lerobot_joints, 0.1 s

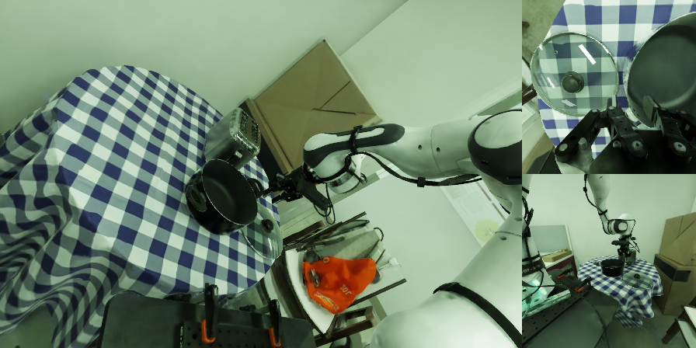R joints -13 30 -4 -121 6 153 -14, 552 -174 163, 1 2 -100, 15 99 2, 44. Camera 3 490 621, 63 -63 -45, -15 -67 73
{"j1.pos": -13.4, "j2.pos": 30.5, "j3.pos": -4.3, "j4.pos": -120.9, "j5.pos": 5.8, "j6.pos": 152.6, "j7.pos": -13.5, "grip.pos": 51}

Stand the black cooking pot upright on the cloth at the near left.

{"j1.pos": -12.3, "j2.pos": 28.3, "j3.pos": -4.8, "j4.pos": -123.1, "j5.pos": 5.2, "j6.pos": 152.3, "j7.pos": -12.3, "grip.pos": 50}
